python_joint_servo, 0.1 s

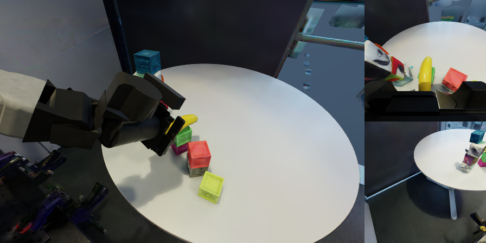R joints -38 118 78 1 -26 -8, 455 -261 127, 82 -7 -57, -20 -96 -17, 58. Camera 236 -448 458, 62 36 -70, 51 -86 1
arm.servo_j([-0.655, 2.064, 1.360, 0.019, -0.461, -0.141])
arm.gripper.move(0.058)

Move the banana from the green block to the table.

arm.servo_j([-0.638, 2.097, 1.370, 0.056, -0.433, -0.112])
